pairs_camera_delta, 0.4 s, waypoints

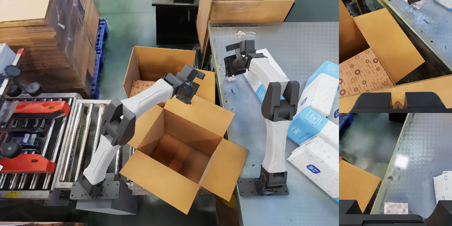R 329 -208 1078, -19 -12 97, 95 -29 15, 43. L 91 -52 959, 43 7 90, 77 49 -40, 0. Camera 1212, 0 -48 -88

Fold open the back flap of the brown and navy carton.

R: position x=-5 y=-7 z=+46 rotation rx=-1.6 ry=+2.8 rz=+5.2 grip=-5 | L: position x=+16 y=-14 z=+58 rotation rx=+4.6 ry=+0.7 rz=-3.1
